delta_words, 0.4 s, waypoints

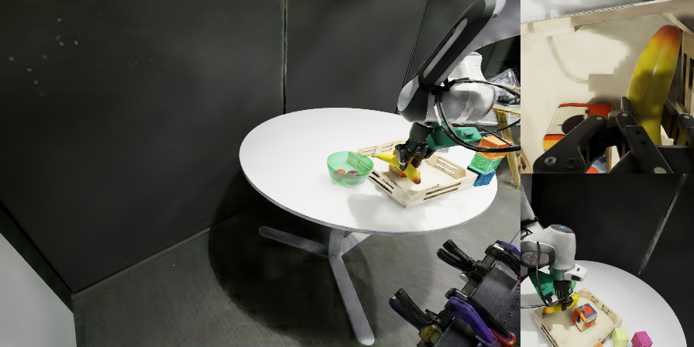R 460 454 684, 0 99 15, -99 2 -17, 32. Camera 542, -2 56 83, 100 4 0

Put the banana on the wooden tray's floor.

R down 37 away 10 cw 1 close 17
